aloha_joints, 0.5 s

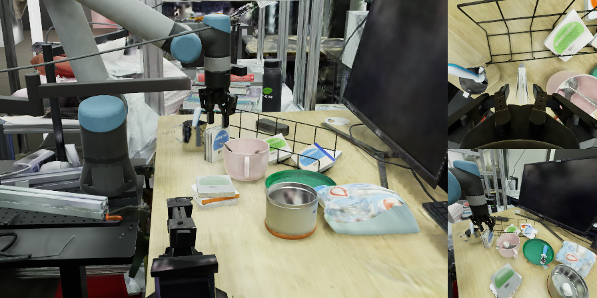R joints -184 -106 137 -122 -90 -38, 326 113 120, 0 0 -100, 56 -83 0, 48. Camera 27 -1256 586, 21 91 -37, 97 -23 0
[-3.208, -1.846, 2.399, -2.124, -1.570, -0.663, 0.57]

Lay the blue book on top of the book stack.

[-3.207, -1.821, 2.420, -2.166, -1.572, -0.662, 0.57]
